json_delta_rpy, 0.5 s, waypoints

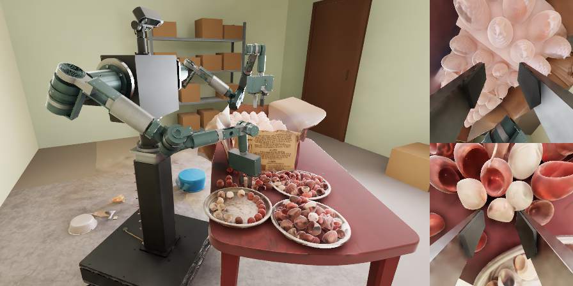R 471 36 26, 8 11 -99, 90 -44 2, 39. L 450 374 327, 0 0 -100, -58 -82 0, 40. Camera 672 -925 578, -32 88 -34, 94 34 0

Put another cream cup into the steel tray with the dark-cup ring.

{"right": {"position": {"x": 1.5, "y": 2.5, "z": -1.8}, "rotation": {"roll": -0.1, "pitch": -0.2, "yaw": 0.3}, "grip": 0.47}, "left": {"position": {"x": 0.0, "y": -0.2, "z": 0.1}}}
